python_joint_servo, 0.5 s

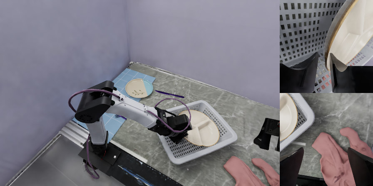R joints -9 64 70 -57 -12 -15, 267 -319 233, 65 11 -76, 18 -98 1, 86. L joints -60 96 57 -20 -18 -114, 228 -46 74, 52 -28 -80, 69 -42 59, 22. Camera -120 6 703, 60 33 -73, 48 -88 -1
right.servo_j([-0.152, 1.113, 1.226, -0.998, -0.210, -0.261])
right.gripper.move(0.086)
left.servo_j([-1.051, 1.667, 1.003, -0.349, -0.320, -1.991])
left.gripper.move(0.022)

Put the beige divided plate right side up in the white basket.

left.servo_j([-1.066, 1.624, 1.028, -0.387, -0.336, -2.007])
left.gripper.move(0.024)
